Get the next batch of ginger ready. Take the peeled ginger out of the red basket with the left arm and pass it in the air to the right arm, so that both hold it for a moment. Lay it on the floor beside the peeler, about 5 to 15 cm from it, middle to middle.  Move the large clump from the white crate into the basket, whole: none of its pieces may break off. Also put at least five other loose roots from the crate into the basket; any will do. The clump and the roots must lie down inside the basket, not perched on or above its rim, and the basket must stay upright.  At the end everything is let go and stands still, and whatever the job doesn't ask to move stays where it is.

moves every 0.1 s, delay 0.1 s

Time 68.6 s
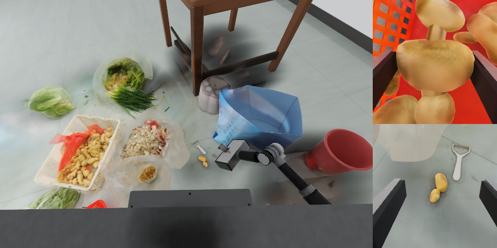C558 R535703332454579541566499575050e629645235 L357760237457590509561521577046e383627169 E500558

L500505500500500500515
L500500500500500500515
L500499500500500500509
hold
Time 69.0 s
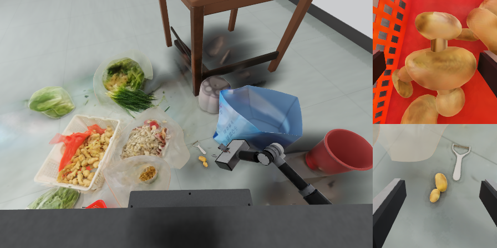C558 R535703332454579541566499575050e629645235 L357762237457590509561521577061e383628170 E500558

hold
hold
hold
hold
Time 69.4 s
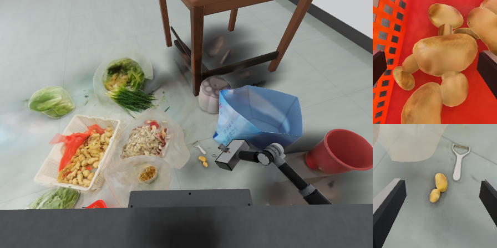C558 R535703332454579541566499575050e629645235 L357762237457590509561521577061e384628170 E500558

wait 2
L502495500
L505489499
L510476498
L514466496
L510454497498509499500
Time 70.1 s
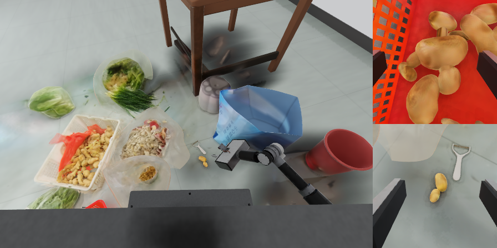C558 R535703332454579541566499575050e629645235 L360752237456589510560521577061e381623165 E500558

L504445500496518498500
L496451513495520499489
L491457529496520499489e458483505
L489471545495523499500e451493523
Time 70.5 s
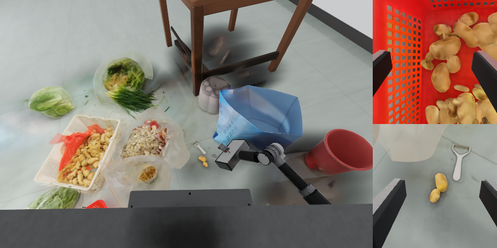C558 R535703332454579541566499575050e629645235 L361734240461591514578524558052e370614161 E500558

L486480554494526499500
L484483563495526499500
L481485568496525499500
L480487570496524499500
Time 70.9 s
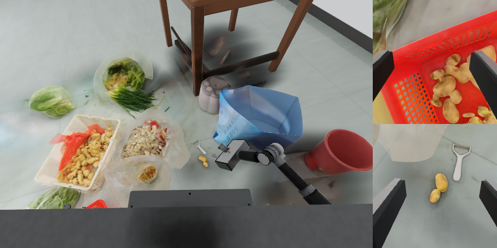C558 R535703332454579541566499575050e629645235 L355726263470594519594525523051e346612178 E500558

L479487570496523500500
L481490571495524500500e461487571
L480493569495525500500e468484571
L480495571496525499500
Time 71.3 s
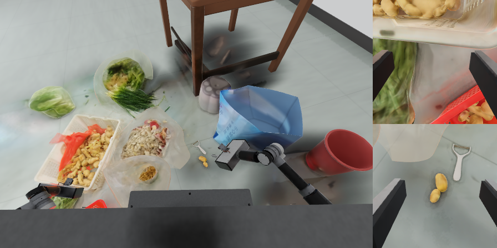C558 R535703332454579541566499575050e629645235 L346722295481596520596523481051e326606210 E500558

L479496571495524500500
L480497570495525500500
L482497569496525499500
L484508559496521499500
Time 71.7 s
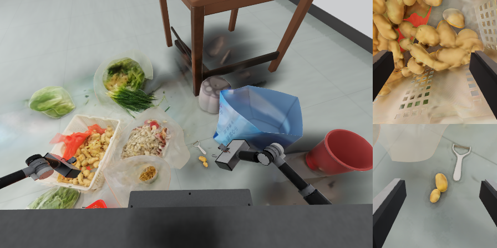C558 R535703332454579541566499575050e629645235 L339723319489598518583519448051e320602235 E500558

L487519551497518499500
L493534538499512499500
L496549523499507500500
L500547513499505500500
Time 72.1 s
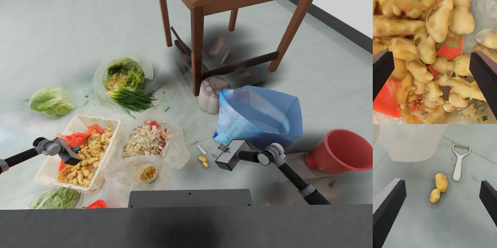C558 R535703332454579541566499575050e629645235 L332738337494599515568515428050e328609254 E500558

L502541509499505499500
L501528506499504499500
L501516504
L501507502
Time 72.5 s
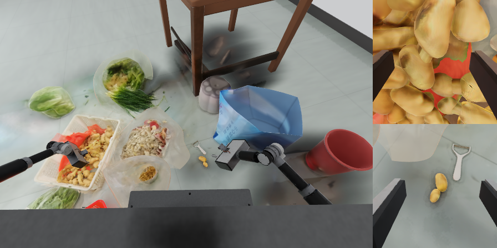C558 R535703332454579541566499575050e629645235 L332751340495599514564514424050e338617261 E500558

hold
hold
hold
L500503501
L500506502500501500500
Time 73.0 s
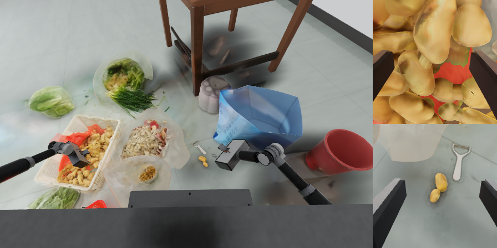C558 R535703332454579541566499575050e629645235 L332752339495599514564514424050e340618263 E500558

L501510503499502501500
L500512503
L502513504
L500513503
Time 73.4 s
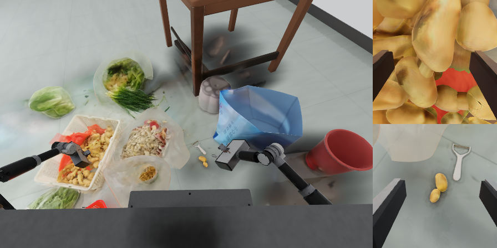C558 R535703332454579541566499575050e629645235 L332757340495599513562513423050e345621267 E500558

L501513503
L501512502
L501510502
L501508503
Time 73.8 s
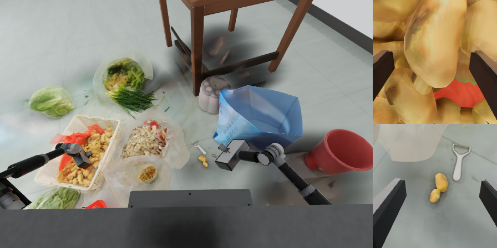C558 R535703332454579541566499575050e629645235 L332763341495599513562513423050e352623272 E500558

L501504502500500500492
L500500501500500500492
L500499500500500500483
L500499500500500500483
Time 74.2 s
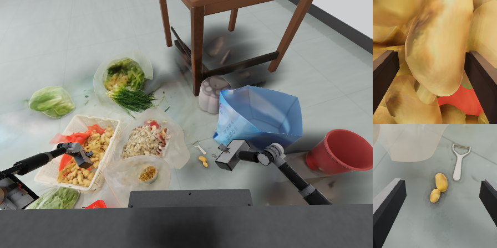C558 R535703332454579541566499575050e629645235 L332764342495599513562513423037e354623274 E500558

L500500500500500500483
L500500500500500500492
L500499500500500500492
L500495499500500500492
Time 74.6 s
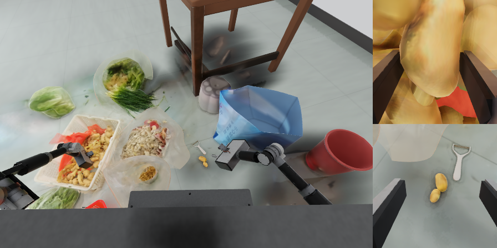C558 R535703332454579541566499575050e629645235 L332764342495599513562513423036e353623273 E500558

L501491498
L500486497
L501482496
L501477494
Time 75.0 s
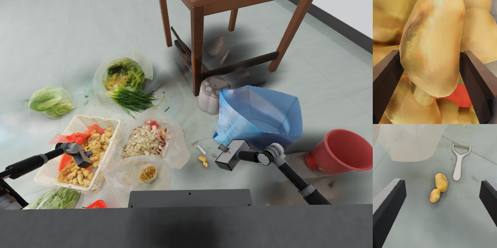C558 R535703332454579541566499575050e629645235 L333759342495599513563514423036e348622269 E500558

L501474495
L501472493
L502470493
L500478495
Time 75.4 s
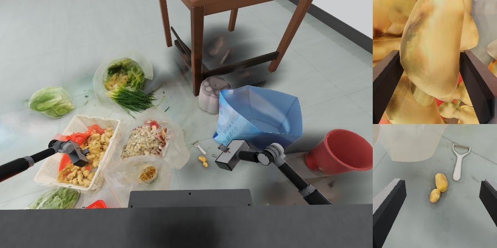C558 R535703332454579541566499575050e629645235 L335747340495599513562514423036e337616261 E500558

L500485497
L500494498
hold
hold
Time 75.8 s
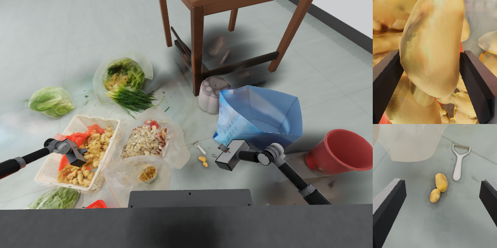C558 R535703332454579541566499575050e629645235 L335742338495599513562513423036e333613258 E500558

hold
L500494500
L500488500500499500464
L500475500500498499490
L499464500500497499490
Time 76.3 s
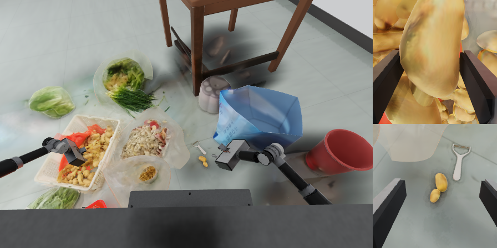C558 R535703332454579541566499575050e629645235 L335739338495599513563513423036e330611257 E500558

L501453494500496500490
L504449488500495500490
L510462474498489499490
L516476463497482497490
